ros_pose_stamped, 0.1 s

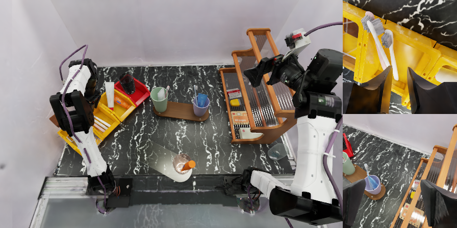R 324 -279 407, 89 42 -18, 43 -90 0, 90. L 370 430 101, -15 45 -88, 91 -28 -29, 19. Camera -123 11 849, 51 2 -86, 0 -100 -2
right_pose: {position: {x: 0.3242, y: -0.2795, z: 0.4075}, orientation: {x: -0.750, y: -0.167, z: -0.624, w: 0.143}}
right_gripper: {position: 0.0895}
left_pose: {position: {x: 0.3703, y: 0.4301, z: 0.1007}, orientation: {x: -0.798, y: -0.552, z: -0.068, w: 0.232}}
left_gripper: {position: 0.0192}

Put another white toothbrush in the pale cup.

right_pose: {position: {x: 0.3243, y: -0.2794, z: 0.4076}, orientation: {x: -0.750, y: -0.168, z: -0.624, w: 0.143}}
right_gripper: {position: 0.0902}
left_pose: {position: {x: 0.3611, y: 0.4303, z: 0.1037}, orientation: {x: -0.796, y: -0.554, z: -0.055, w: 0.237}}
left_gripper: {position: 0.0198}
